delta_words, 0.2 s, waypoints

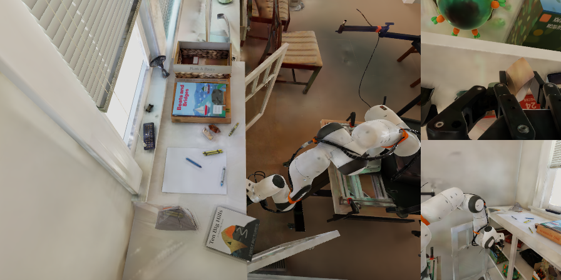R 128 1355 279, -59 79 -18, 21 -6 -98, 32. Camera 1024, 0 89 46, 100 -1 0

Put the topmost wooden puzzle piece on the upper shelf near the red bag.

R left 54 down 13 near 18 tipaway 2 ccw 3 tipleft 8 close 32
